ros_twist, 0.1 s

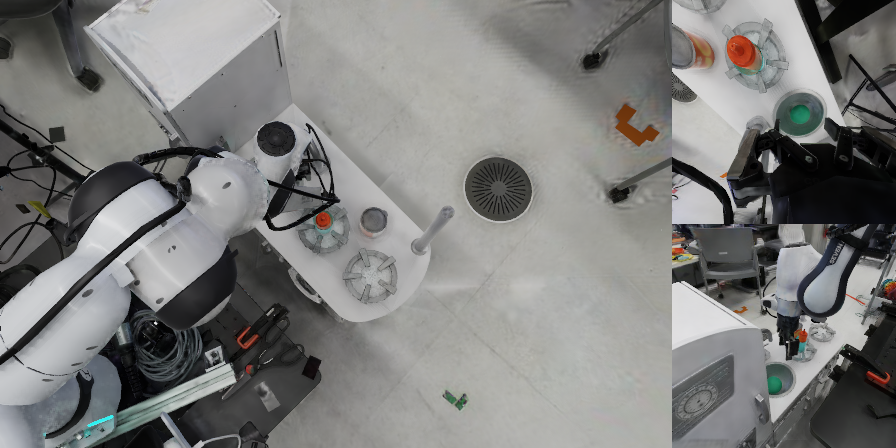R 556 128 118, -2 11 -99, -87 49 7, 78. Camera 391 -257 1376, 15 17 -97, 75 -66 0

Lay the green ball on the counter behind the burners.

twist: {linear: {x: -0.003, y: 0.047, z: -0.066}, angular: {x: 0.05, y: 0.00, z: 0.33}}
gripper: {position: 0.078}
